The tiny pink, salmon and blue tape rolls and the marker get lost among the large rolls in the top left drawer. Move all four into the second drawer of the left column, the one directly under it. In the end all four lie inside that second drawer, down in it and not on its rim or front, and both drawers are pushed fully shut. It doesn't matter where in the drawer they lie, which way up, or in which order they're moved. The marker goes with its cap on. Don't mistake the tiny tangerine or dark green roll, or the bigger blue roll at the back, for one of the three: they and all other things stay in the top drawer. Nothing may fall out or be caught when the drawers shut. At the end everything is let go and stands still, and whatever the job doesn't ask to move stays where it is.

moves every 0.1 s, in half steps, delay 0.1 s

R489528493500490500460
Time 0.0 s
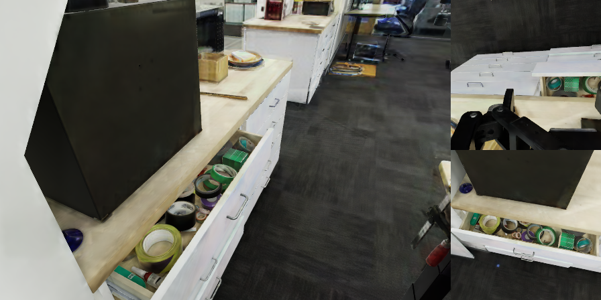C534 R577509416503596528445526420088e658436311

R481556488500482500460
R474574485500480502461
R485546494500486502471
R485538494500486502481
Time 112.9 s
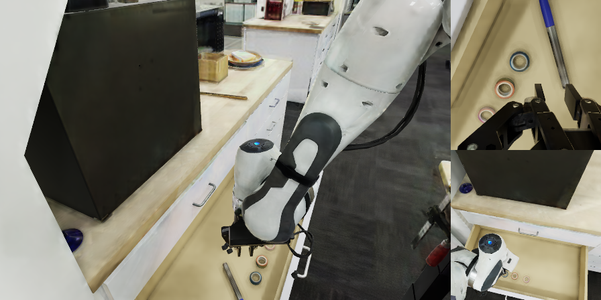C534 R515660356496600496400496495029e574502331

R557486472502522502500
R561490471502522502500
R559492471502522504500
R559494471502522504500
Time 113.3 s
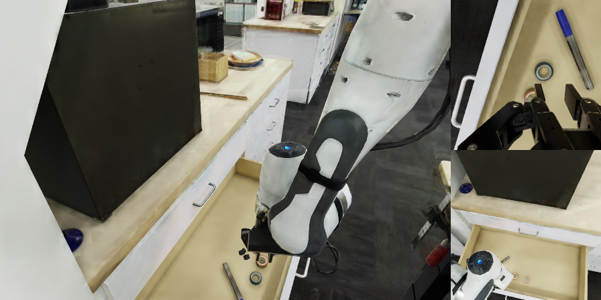C534 R526657350494600498401494511029e576495329

R561498471502520502500
R559498473502520502500
R557496472502522504500
R559496473502520504500
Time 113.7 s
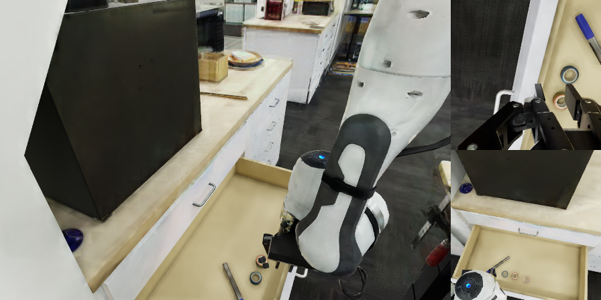C534 R539657343492600501404492526029e577492331

R561496473502520502500
R559498473500522502500
R559498471502520504500
R552522478502512502500
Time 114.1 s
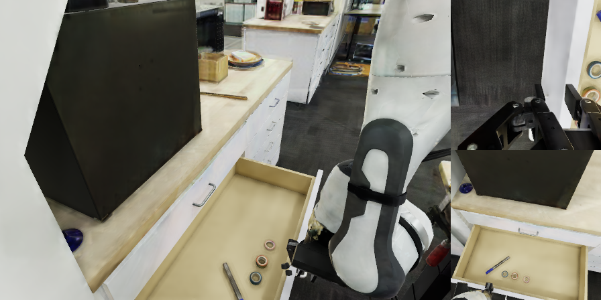C534 R552656337491600504409490540029e578492336

R544544483
R521540492
R494534505500500504500
R479532510501500506500
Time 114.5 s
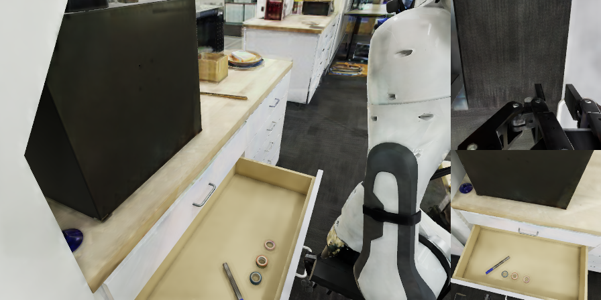C534 R559662334491599505410489542029e578500341

R481540512503502506500e490542497
R495532509e489532487
R489514507
R481504510
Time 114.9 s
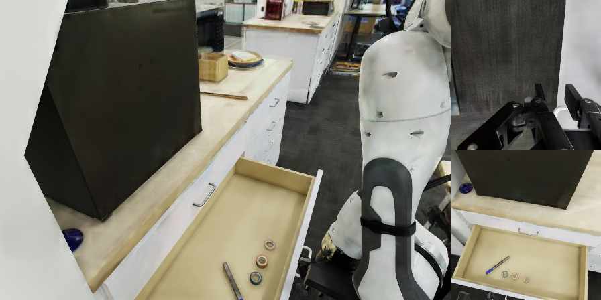C534 R556668335487599506411486542029e577506341

R481506514
R489506513
R491504509
R489504511
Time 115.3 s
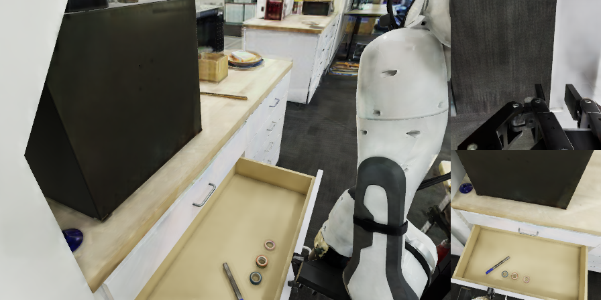C534 R552668336487599505411486543029e576506340

R489506511
R493506509
R499504506
R502504504
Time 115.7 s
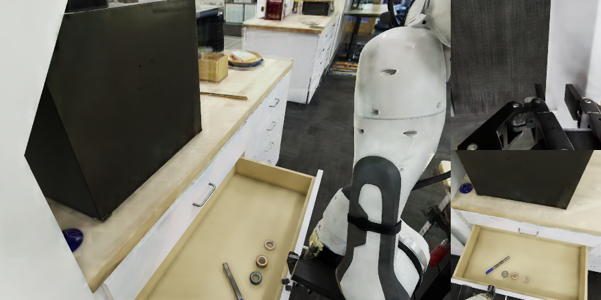C534 R550668337487599505411486543029e576506339

R503504506
R502504504
R502502504e497498488
R500502502
hold
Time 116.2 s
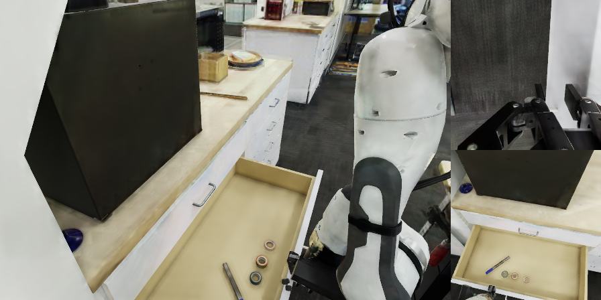C534 R551669338488599506411486543029e576506338

hold
hold
hold
hold
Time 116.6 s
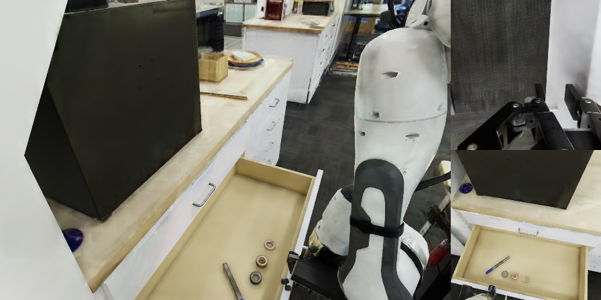C534 R551669338488599506411486543029e575506338

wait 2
R492500505
R485502508500500504500
R471502515503500506500
R460502520505500508500
R450502524505500508500
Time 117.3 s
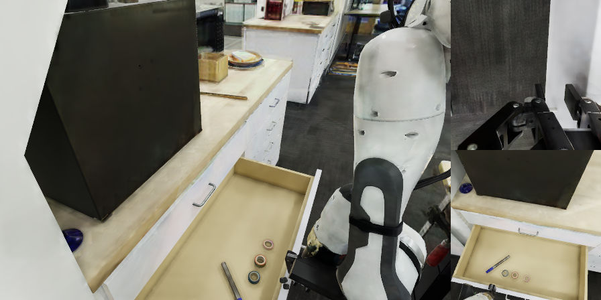C534 R548669339486599506411485543029e576506338

R448502526505500510500
R445504528505500510500
R443504528505500511500
R439504531505500511500
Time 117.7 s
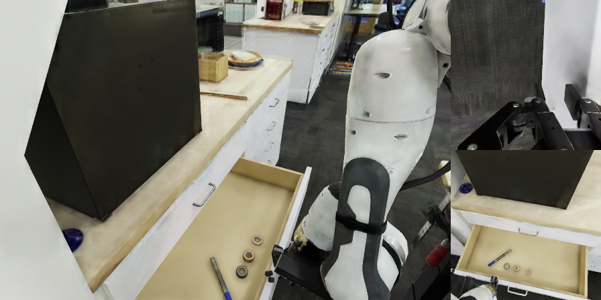C534 R539669343480598509412479542029e575508338

R439504531507500511500e495520490
R439504531507500511500e495520489
R441504529507500509500
R441504527505500510500
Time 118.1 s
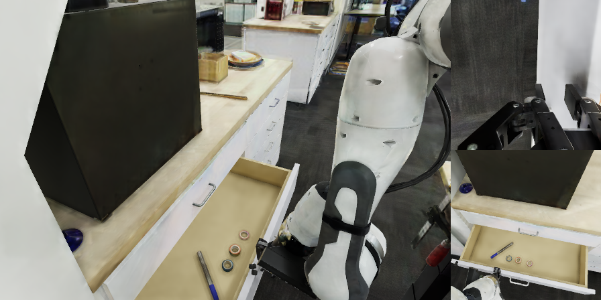C534 R528669349473596513414471541029e575511337

R441504527505500510500
R443504526505500511500
R444504526505498511500
R446504524505498510500
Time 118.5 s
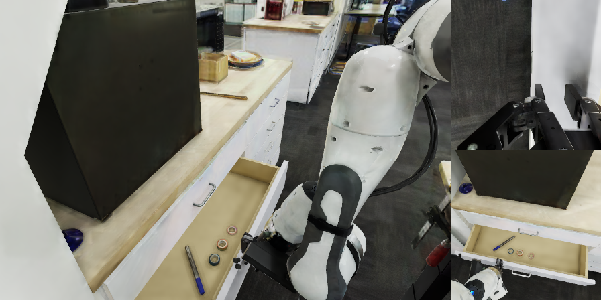C534 R517670354467593516416464540029e574516336

R446504526505500510500
R446504526505500510500
R446504524505500510500
R448504524505500510500
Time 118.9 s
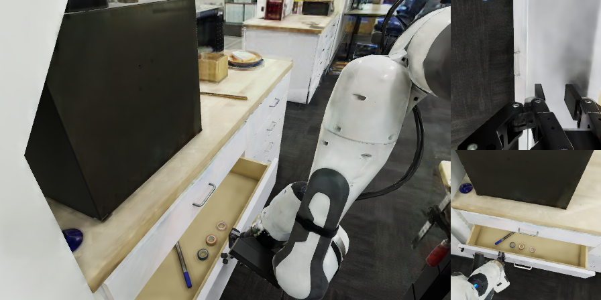C534 R507670359461590518418457539029e574521336

R450504524505500508500
R450504524505500508500
R450502524505500508500
R450502522505500510500
